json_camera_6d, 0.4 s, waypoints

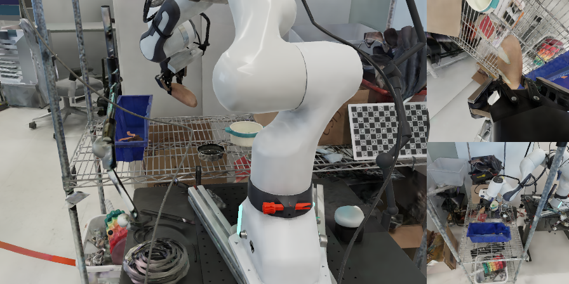R -146 -204 1422, 9 68 73, -66 59 -47, 49. Camera 568, 0 -92 -40
{"arm": {"position": [-0.146, -0.204, 1.422], "rotation": [0.749, 0.441, -0.494, -0.657, 0.590, -0.469], "gripper": 0.049}}

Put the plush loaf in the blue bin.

{"arm": {"position": [-0.257, -0.199, 1.326], "rotation": [0.247, 0.675, -0.695, -0.969, 0.168, -0.181], "gripper": 0.009}}
